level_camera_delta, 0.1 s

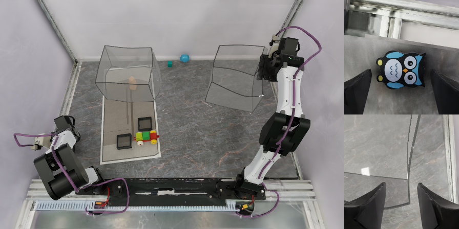R 400 745 604, 9 79 61, 99 1 -16, 46. L -507 940 319, -68 72 -12, -16 2 99, 84. Camera 966, -1 87 49, 100 1 0

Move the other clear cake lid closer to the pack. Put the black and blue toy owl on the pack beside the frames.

R510516507498503500501 L500500500500500500501
